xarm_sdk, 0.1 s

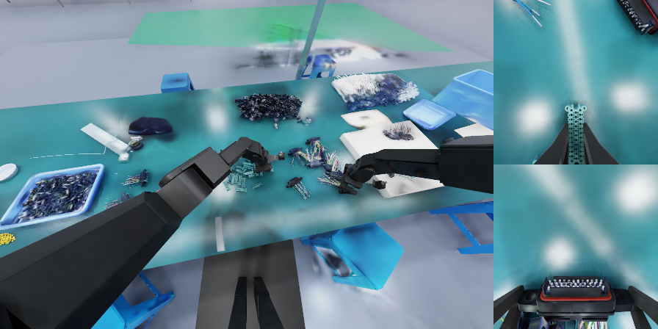R 468 -435 17, -3 -5 -100, -86 51 0, 93. L 543 -85 18, -2 -46 -89, -100 2 1, 12. Base. Camera 219 25 628, 50 0 -87, 0 -100 0
right.set_servo_cartesian([467.7, -435.4, 17.3, 179.8, -3.3, -120.8])
right.set_gripper_position(790)
left.set_servo_cartesian([542.7, -85.1, 17.8, 179.6, -27.2, -91.1])
left.set_gripper_position(104)
base.move(0.0, 0.0, 0.0)

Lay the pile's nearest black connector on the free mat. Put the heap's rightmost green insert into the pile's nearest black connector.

right.set_servo_cartesian([466.4, -435.8, 19.5, 179.7, -3.3, -120.7])
right.set_gripper_position(438)
left.set_servo_cartesian([542.9, -85.0, 17.7, 179.6, -27.2, -91.2])
left.set_gripper_position(0)
